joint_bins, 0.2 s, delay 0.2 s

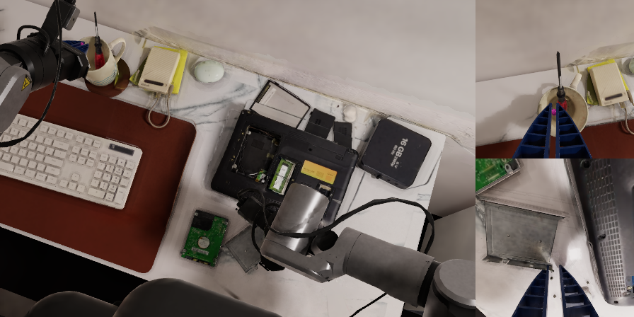R joints -58 -35 86 -96 127 -70 104, 261 -92 14, 0 0 -100, 93 -38 0, 13. L joints -17 54 -11 -79 -123 -46 -83, 494 411 121, 60 -10 -79, -15 -99 0, 6. Camera 144 -34 1177, 22 7 -97, 32 -95 0

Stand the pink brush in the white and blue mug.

124 127 134 127 125 133 132 0 128 128 128 128 128 129 128 49
